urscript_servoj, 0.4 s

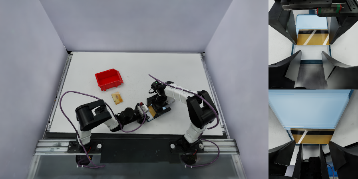R joints 30 99 61 -53 -8 91, 220 -110 27, -9 10 -99, -88 -48 3, 85. L joints -62 110 29 63 0 0, 204 -72 23, 46 -84 -31, -88 -48 0, 50. Camera -164 9 946, 51 0 -86, 0 -100 0
servoj([0.5191, 1.7364, 1.0559, -0.9228, -0.1310, 1.5949]) # right
rq_move(27) # right
servoj([-1.0870, 1.9132, 0.4985, 1.1051, -0.0077, -0.0068]) # left
rq_move(121) # left

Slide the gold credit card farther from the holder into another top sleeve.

servoj([0.5184, 1.7449, 1.0560, -0.9017, -0.1306, 1.5942]) # right
rq_move(37) # right
servoj([-1.0879, 1.9202, 0.4942, 1.0720, -0.0081, -0.0080]) # left
rq_move(120) # left
